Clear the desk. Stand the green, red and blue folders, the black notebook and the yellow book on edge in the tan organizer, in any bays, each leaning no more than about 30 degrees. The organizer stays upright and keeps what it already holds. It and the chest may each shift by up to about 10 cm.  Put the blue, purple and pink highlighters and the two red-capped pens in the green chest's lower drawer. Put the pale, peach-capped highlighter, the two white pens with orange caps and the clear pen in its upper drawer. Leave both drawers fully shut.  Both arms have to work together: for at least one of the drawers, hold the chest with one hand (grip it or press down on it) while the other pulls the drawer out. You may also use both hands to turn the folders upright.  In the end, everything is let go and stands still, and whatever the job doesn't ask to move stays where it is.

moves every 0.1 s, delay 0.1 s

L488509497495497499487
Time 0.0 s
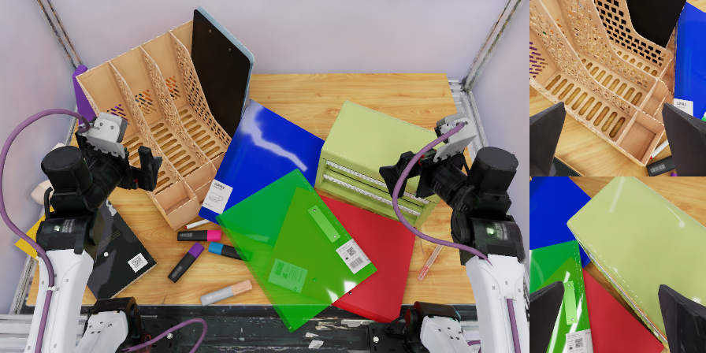C559 R568677362460530586591512539091 L438677367530525592595502468090

L475518495490494497487
L468523493487493497490
L467527491484494496486
L471526489484496495486
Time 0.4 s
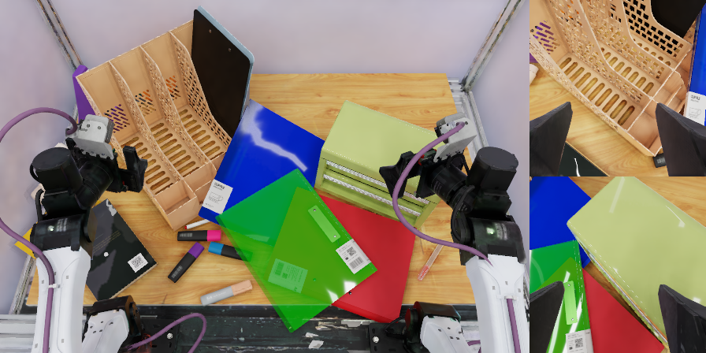C559 R568677362460530586591512539091 L430682366522533592597498478076

L474522490485497495490
L473516488487497494489
L474514486488497493490
L478511487490498493493
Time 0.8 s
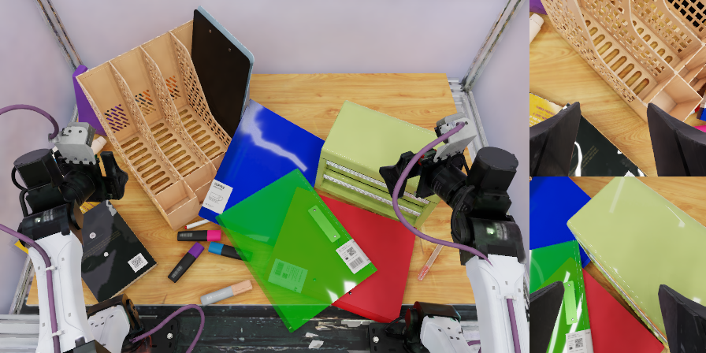C559 R568677362460530586591512539091 L420692363517547587599489487062

L480513482491497491500
L482513479491496488500
L486509482494497489500
L486510480494496487500
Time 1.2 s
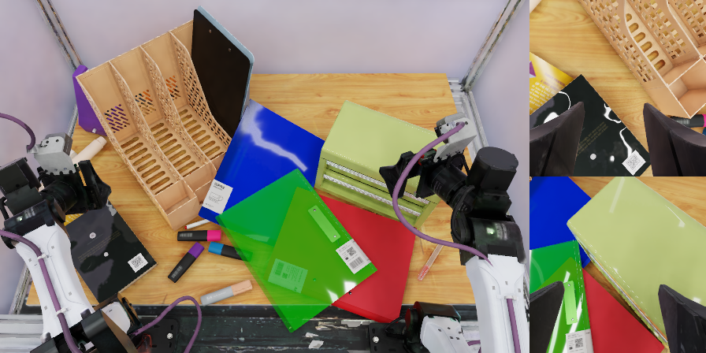C559 R568677362460530586591512539091 L410699357512557581598479501055

L486512478494496485500
L489508481496497487500
L490509479497496485500
L493507479499495483500
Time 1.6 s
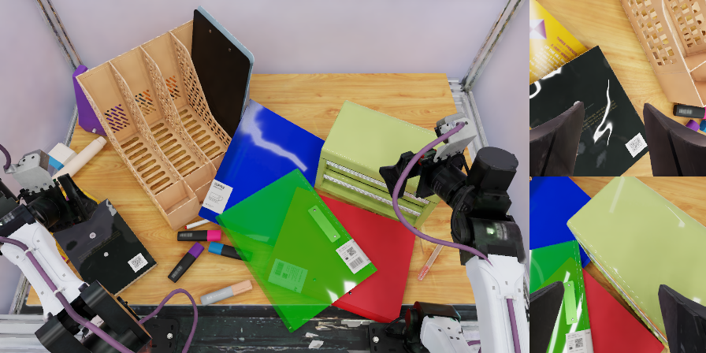C559 R568677362460530586591512539091 L403705350511563577593467513055

L491507475501492480500
L492509473502489477500
L497509474504490476500
L501509475506490476500
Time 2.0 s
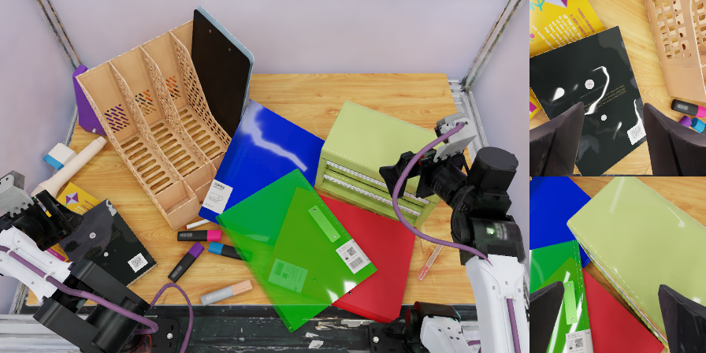C559 R568677362460530586591512539091 L397709343510563577586455526055

L503509477508489476500
L504507479510488476500
L504504482513487478500
L503501484515486479500
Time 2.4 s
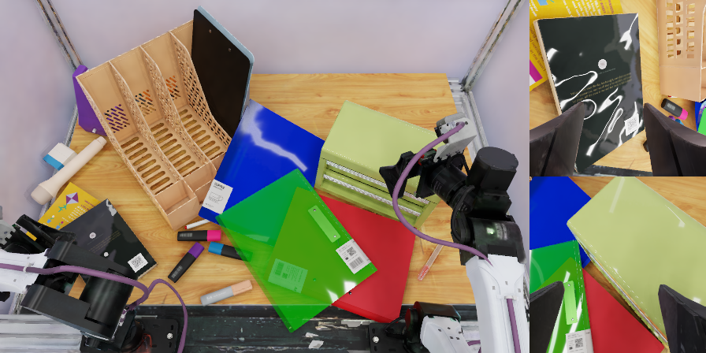C559 R568677362460530586591512539091 L393714333509559580567437539055

L502499486517485481500
L501497488518484481500
L500498490518485483500
L500500492517485484500
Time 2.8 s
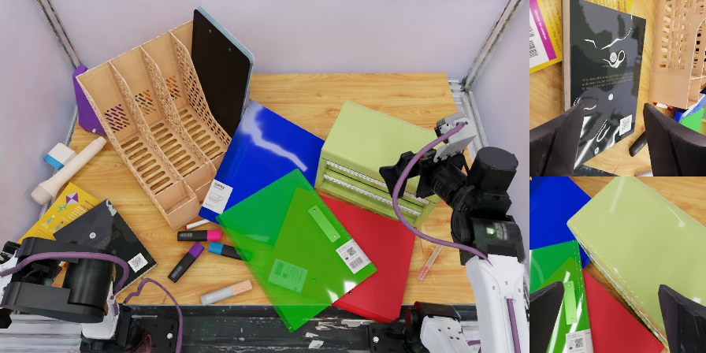C559 R568677362460530586591512539091 L390718326503550586547423543055

L501507496515489488500
L502511499513492492500
L500510502511495496500
L498508503509497499500
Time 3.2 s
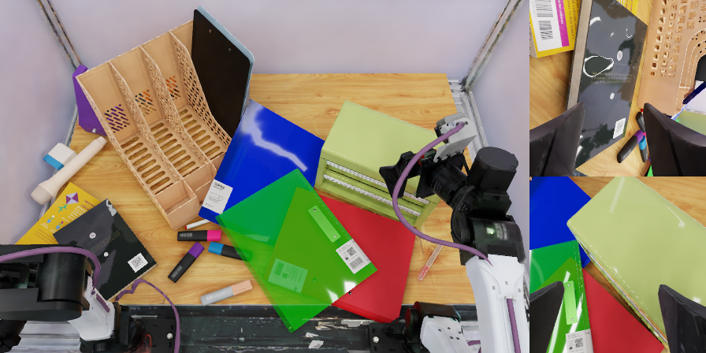C559 R568677362460530586591512539091 L391722323499544590532415542055

L496505503508497501500
L497504504507498502500
L498503504507498501500
L498502504507498501500
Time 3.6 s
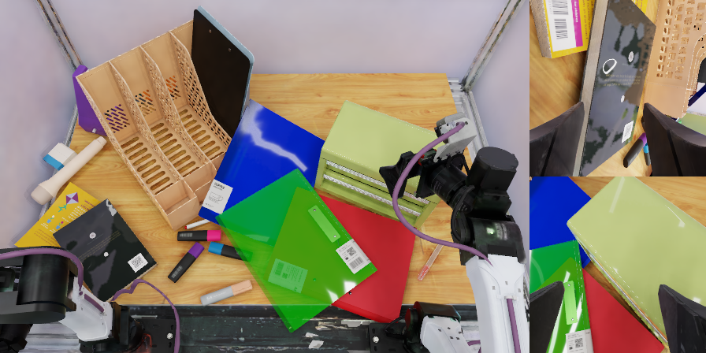C559 R568677362460530586591512539091 L391728323499542591531414540055

L499502504507498500500
L500502504507498500500
L500501504507498500500
L499497504507498500500
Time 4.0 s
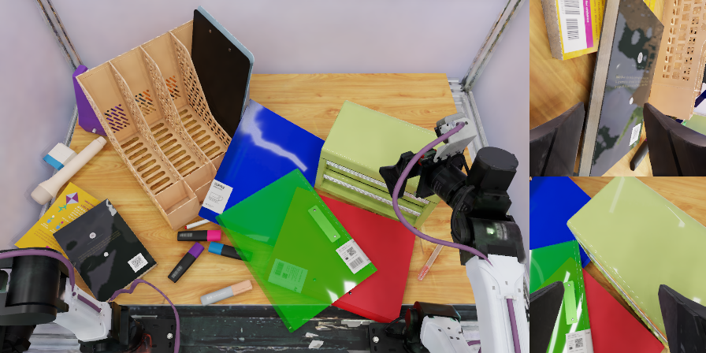C559 R568677362460530586591512539091 L391731323499542591531414540055

L499494504507498500500
L499492504507498500500
L500491504507498500500
L500491504507498499500
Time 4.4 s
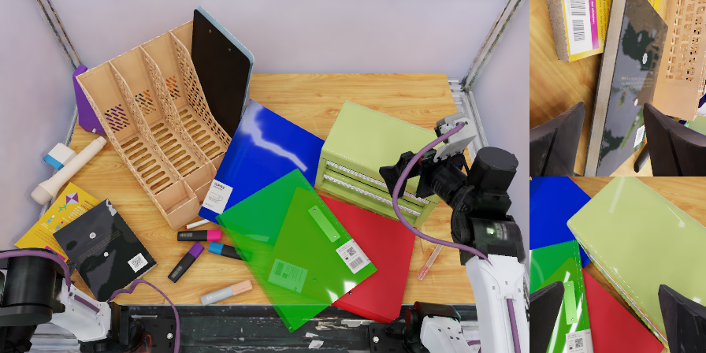C559 R568677362460530586591512539091 L390732323498542591532414540055

L501491504507498499500
L501492504506498498500
L502493503504498498500
L503495502503499498500
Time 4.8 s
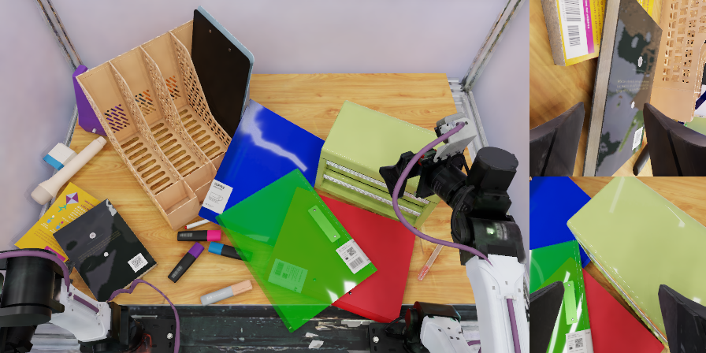C559 R568677362460530586591512539091 L390731323497538592533413537055

L502497501
L501498500
hold
hold
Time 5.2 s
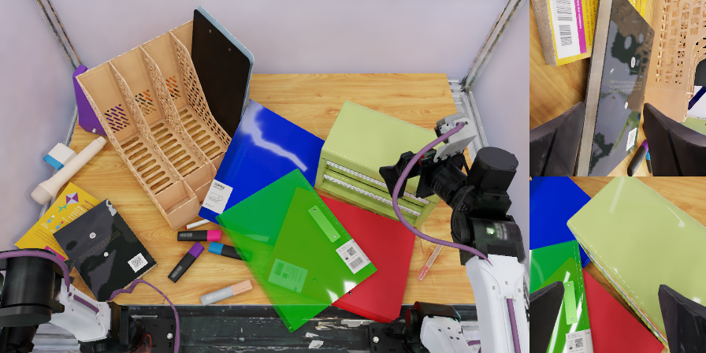C559 R568677362460530586591512539091 L390730324496536593531412535055

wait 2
L500507501499499501500
L501513503
L502517506499497501500
L502517507499497501500
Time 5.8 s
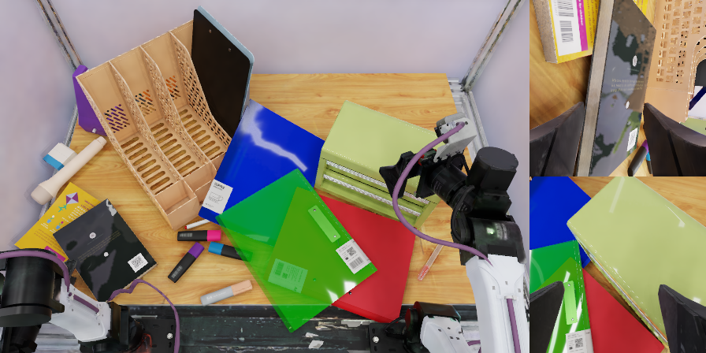C559 R568677362460530586591512539091 L392731324496536593530411536055

L499513507499498502500
L497507507499499503500
L496502507499499504500
L499502507498500504500
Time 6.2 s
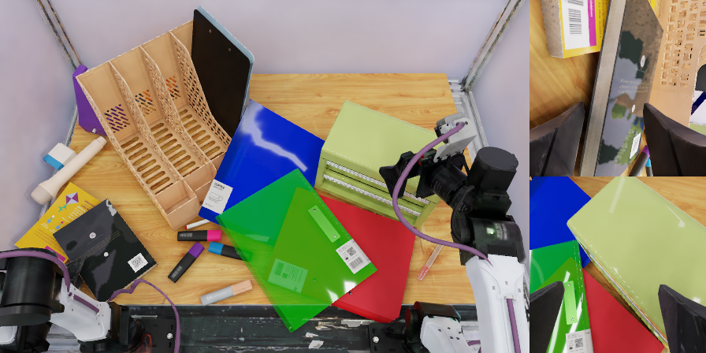C559 R568677362460530586591512539091 L393735326494536593526410536055

L501503506498500504500
L502503506498500503500
L502503505
L501503504
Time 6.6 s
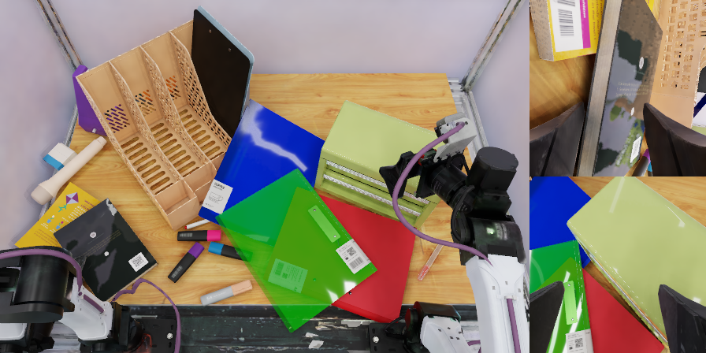C559 R568677362460530586591512539091 L394735328493535593528411536055

L499503502
L498503501
L498503501
L499503501
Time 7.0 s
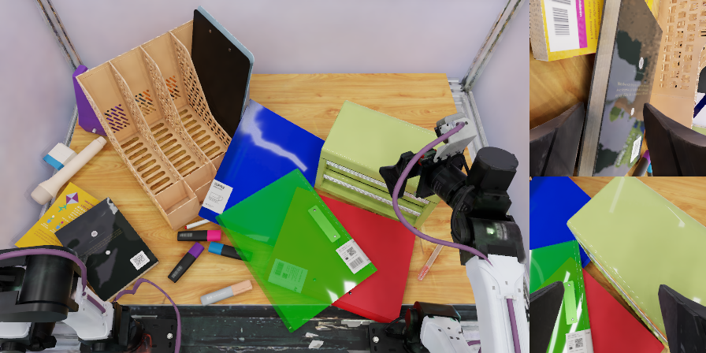C559 R568677362460530586591512539091 L395735328493535593528411536055

L499503501
L499503500
L499502499
L500502499
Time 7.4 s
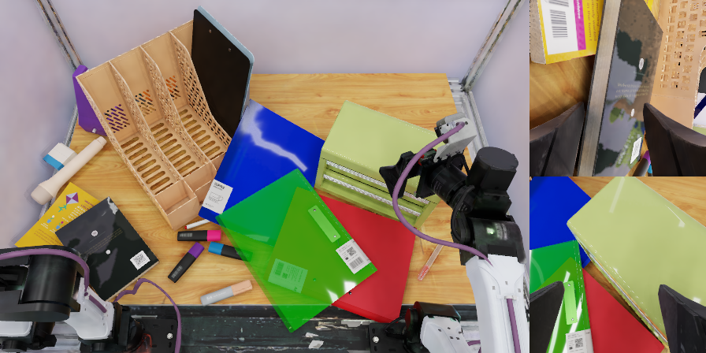C559 R568677362460530586591512539091 L395735329493536593529411536055

L500502499
L500502499
L500502499
L500502499
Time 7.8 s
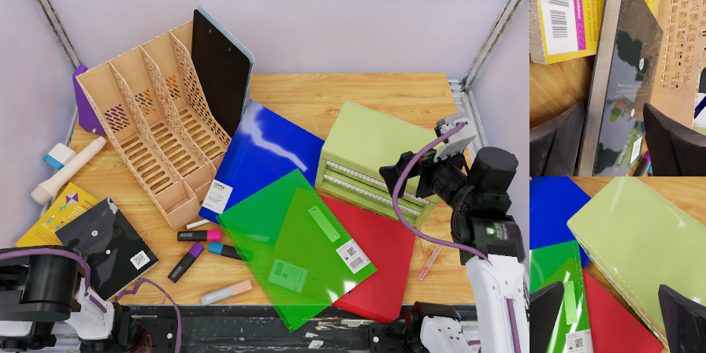C559 R568677362460530586591512539091 L395735329493536593529411536055

L500502499
L500502499
L500502499
L500502499
L500502499
L500502499
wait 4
L505501508499505500500
L510501516500511500500
L515500522500515500500
L516500525500516499500
L514500524499515498500
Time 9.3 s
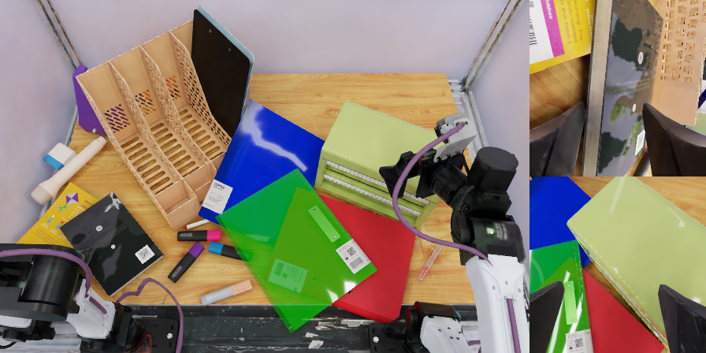C559 R568677362460530586591512539091 L398735333504536593535412533054

L512500525499514497500
L506500517499509497500
L504500516500508497500
L504500515500507498500
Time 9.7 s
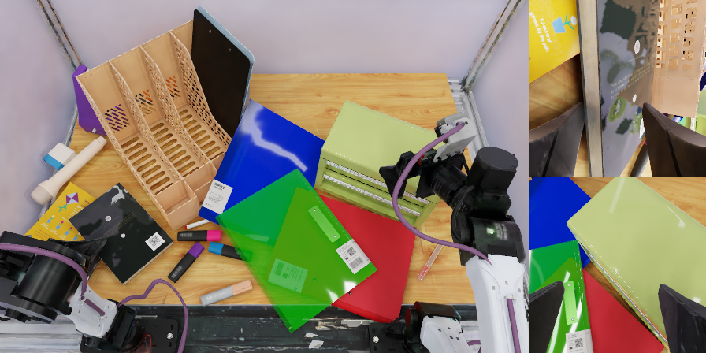C559 R568677362460530586591512539091 L403735339518537591539412527054

L505500517500509498500
L503500513500507499500
L501500511500505499500
L501500509500504499500
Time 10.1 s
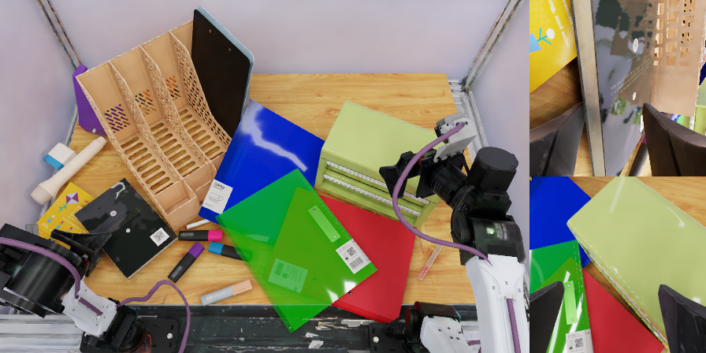C559 R568677362460530586591512539091 L405735343526537589541412524054

L502500511500505499500
L502500511500505499500
L503500511500505499500
L504500510500505499500
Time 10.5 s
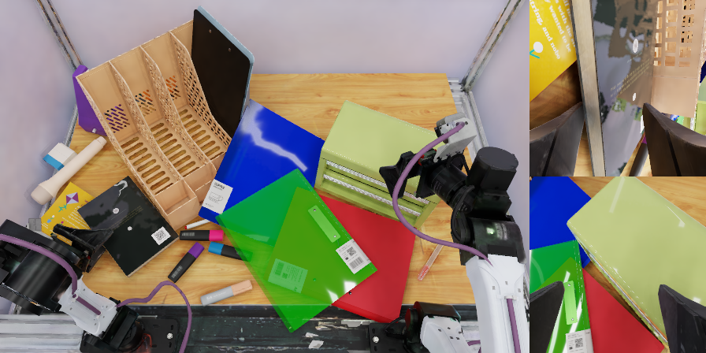C559 R568677362460530586591512539091 L406735346530537588542412522054

L503500508500504498500
L501500505500502498500
L500500503
L500500503
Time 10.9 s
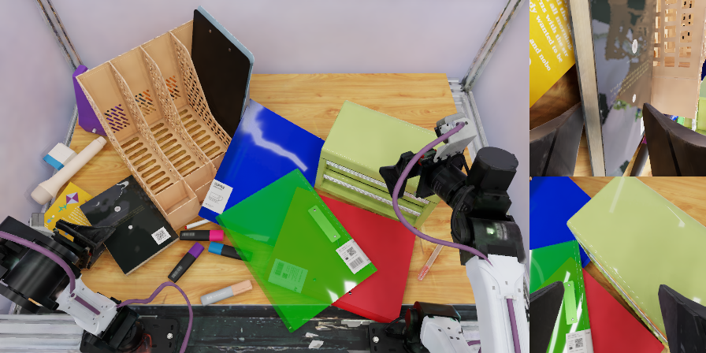C559 R568677362460530586591512539091 L407735347533537587544413521054

L500500503
L500500503
L500500502
L500500502
L503500505
L505500507
L507500508
L509500508
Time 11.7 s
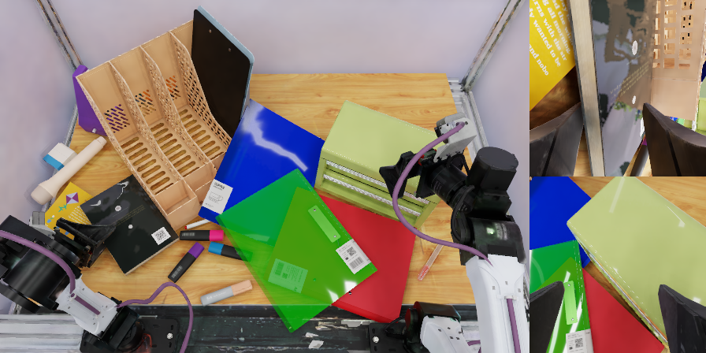C559 R568677362460530586591512539091 L407735349533537587544413521054

L510500507
L509500506499500497500
L507500504499500497500
L506500502499500496500
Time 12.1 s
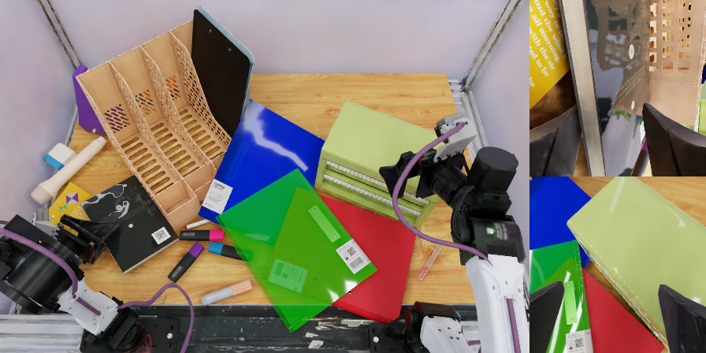C559 R568677362460530586591512539091 L409735351533537587545413520054

L505500501499500497500
L505500500499501497500
L505500500499501497500
L506500500
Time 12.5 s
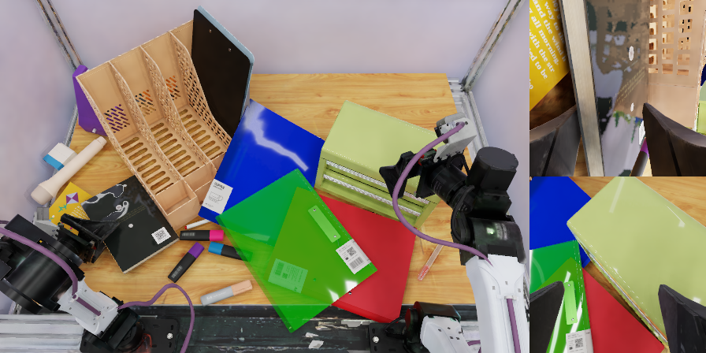C559 R568677362460530586591512539091 L409735351533537587544413521054

L505500500
L505500500
L505497500500501497460
L505494500501501496460
L506488501503501494460
L506485501505502495471
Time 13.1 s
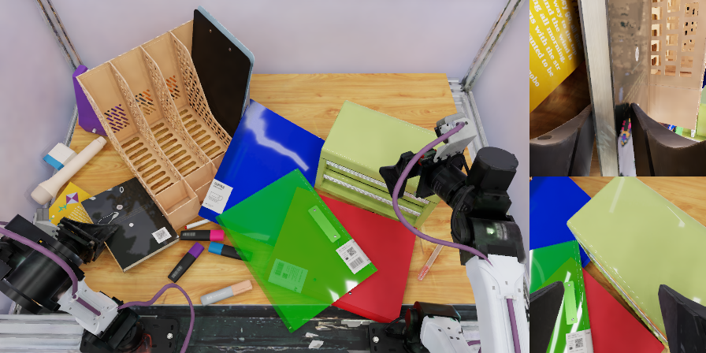C559 R568677362460530586591512539091 L408735351532539586542413524031

L505483501505502495471
L505481501506503496472
L505480501507503497473
L504479502507503498474
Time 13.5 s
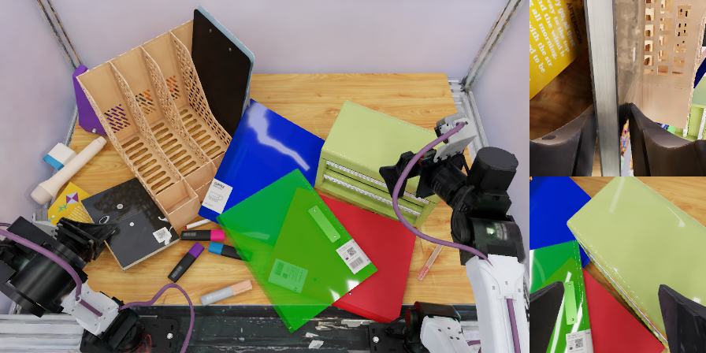C559 R568677362460530586591512539091 L409734351532538587539411525027

L501472501507506505476
L499466500506509511477
L495459498506512520479
L493457497506513527482
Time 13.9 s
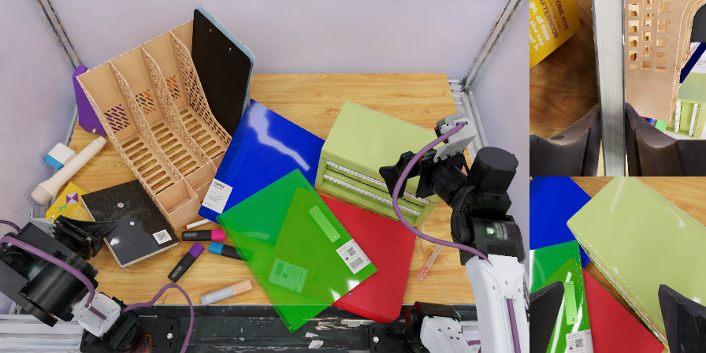C559 R568677362460530586591512539091 L410727350534537586540411523019

L493456497505514529483
L495456497505514530483
L496456498505513529490
L499455499506512528490
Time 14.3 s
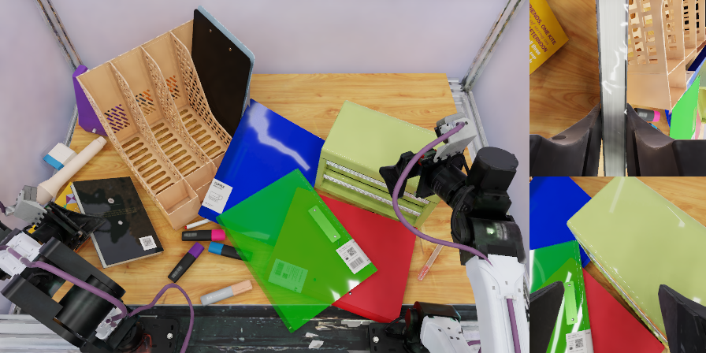C559 R568677362460530586591512539091 L407717349531547583564426518018

L501453501507511527490
L502451503507510526490
L506448506508509524490
L510446508508508522490
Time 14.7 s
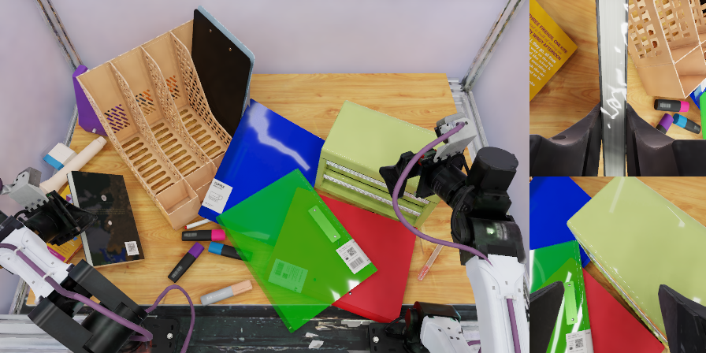C559 R568677362460530586591512539091 L406708347523556580585449511018

L523446510507505519490
L533446512507503517490
L541450513506499512490
L541453513506495507490
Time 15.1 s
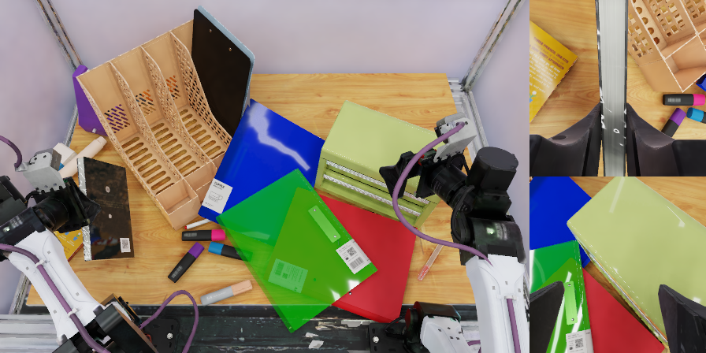C559 R568677362460530586591512539091 L413699348516561578596471502018

L537456515506491503490
L522462514506490500490
L521460516507488500490
L523457517508487501490
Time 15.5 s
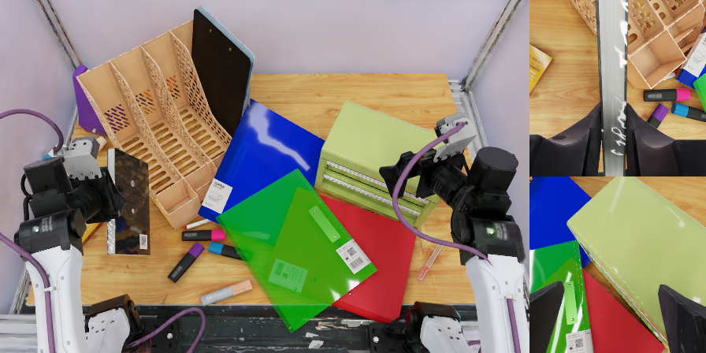C559 R568677362460530586591512539091 L426694349512565575598480502018

L533452519509488503490
L529455519511491500490
L523456519510487499490
L522457520510484499490
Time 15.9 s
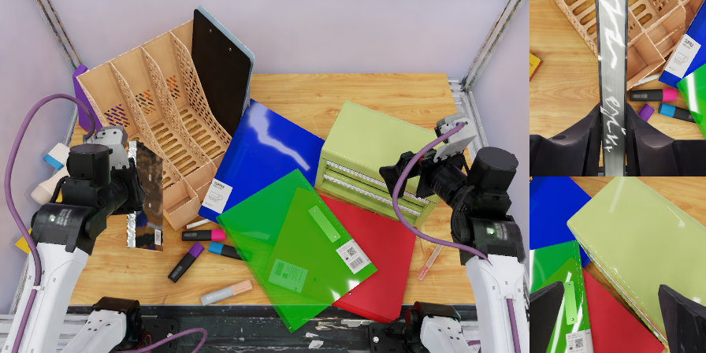C559 R568677362460530586591512539091 L437689350506567574599488502018

L531452521510485500490
L530456520511489497490
L524459524511485496490
L520462529509481497490
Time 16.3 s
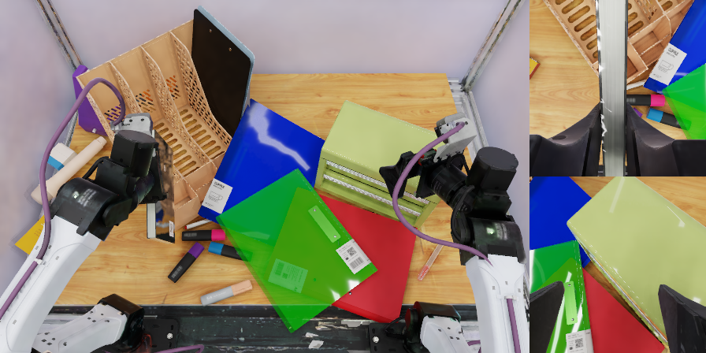C559 R568677362460530586591512539091 L447683353498567574600496506018

L525462531508483498490
L528466539508483496490
L520471544507480496490
L513474545506478496490
